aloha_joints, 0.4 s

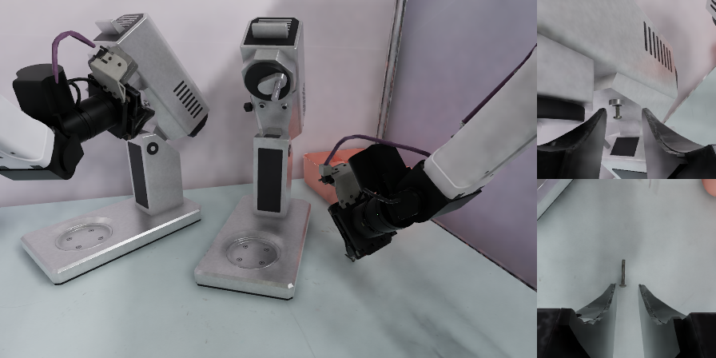R joints 16 92 34 17 14 -9, 365 -255 37, 76 -5 -65, 18 -94 28, 20. L joints -11 123 81 58 31 20, 591 113 271, 71 -66 23, -53 -72 -44, 31. Camera -114 55 399, 89 -25 -38, -27 -96 2
[-0.199, 2.149, 1.420, 1.005, 0.535, 0.341, 0.35, 0.278, 1.614, 0.589, 0.293, 0.244, -0.154, 0.22]

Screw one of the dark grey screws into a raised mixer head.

[-0.194, 2.152, 1.420, 0.999, 0.449, 0.346, 0.37, 0.286, 1.684, 0.574, 0.371, 0.268, -0.124, 0.17]
